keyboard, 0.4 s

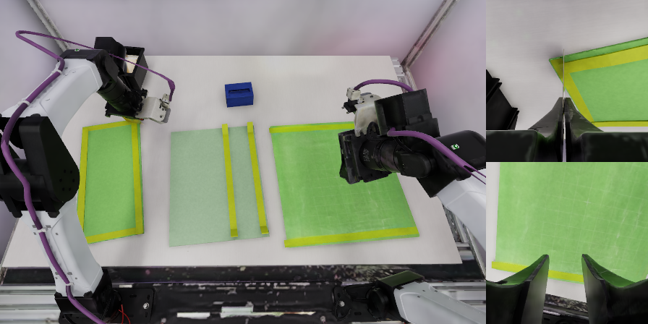R 237 539 260, -14 86 50, 96 0 28, 35. L -315 635 471, 8 97 21, -20 22 -96, 0. Camera 709, 1 89 45, 100 -1 0

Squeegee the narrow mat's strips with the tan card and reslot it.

L> r42 w1 x1
